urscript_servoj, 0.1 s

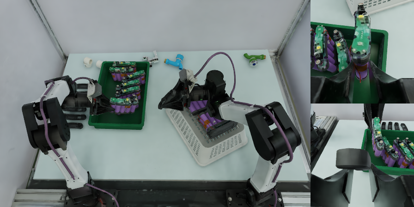R joints 24 104 55 49 -70 2, 314 17 208, -9 100 0, 100 9 -2, 26. L joints 14 110 78 -73 70 108, 343 239 138, 14 -94 -32, -99 -13 -4, 22. Camera -177 4 963, 54 6 -84, 2 -100 -6
servoj([0.4271, 1.8085, 0.9679, 0.8541, -1.2230, 0.0388]) # right
rq_move(179) # right
servoj([0.2390, 1.9257, 1.3578, -1.2682, 1.2230, 1.8851]) # left
rq_move(191) # left

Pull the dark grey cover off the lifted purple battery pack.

rq_move(255) # right
servoj([0.2483, 2.0172, 1.2801, -1.1135, 1.2172, 1.8823]) # left
rq_move(255) # left
